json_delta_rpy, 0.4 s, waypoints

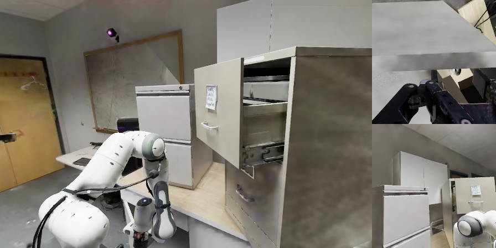R 262 69 -184, -16 9 -98, -51 -86 0, 52. Camera -199 -550 689, 82 53 -22, 54 -84 -4

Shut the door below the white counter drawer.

{"arm": {"position": {"x": -3.0, "y": -0.9, "z": 0.1}, "rotation": {"roll": -0.2, "pitch": 0.0, "yaw": -0.2}}}
